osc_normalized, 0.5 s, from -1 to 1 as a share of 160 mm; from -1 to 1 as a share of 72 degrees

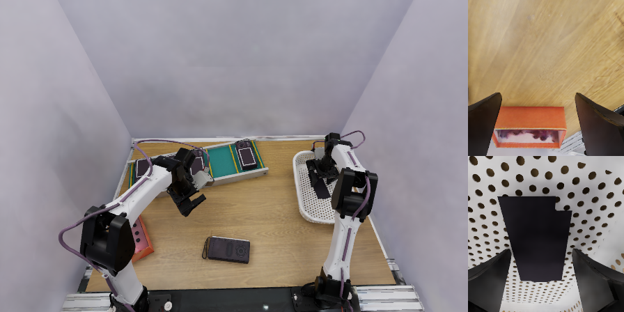R 444 -429 20, 14 2 -99, 9 -100 -1, 71. L 320 174 115, 7 -14 -99, -86 -51 1, 86. Camera -66 -8 887, 62 -3 -78, -5 -100 -1

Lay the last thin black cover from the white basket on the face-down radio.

[-0.003, -0.003, 0.208, -0.008, -0.024, 0.005, -0.14, 0.000, 0.000, 0.000, 0.000, 0.000, 0.000, -1.00]
